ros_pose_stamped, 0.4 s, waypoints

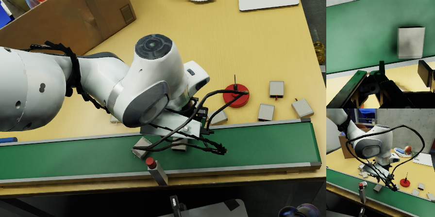R 535 -137 85, 2 -1 -100, 26 97 -1, 54. Camera 109 -225 871, 53 16 -84, -6 -97 -22
pose: {position: {x: 0.5352, y: -0.1371, z: 0.0845}, orientation: {x: 0.131, y: 0.991, z: -0.006, w: 0.012}}
gripper: {position: 0.0539}

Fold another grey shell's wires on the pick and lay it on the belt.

pose: {position: {x: 0.5913, y: -0.2163, z: 0.0915}, orientation: {x: 0.520, y: 0.853, z: -0.034, w: -0.019}}
gripper: {position: 0.0540}
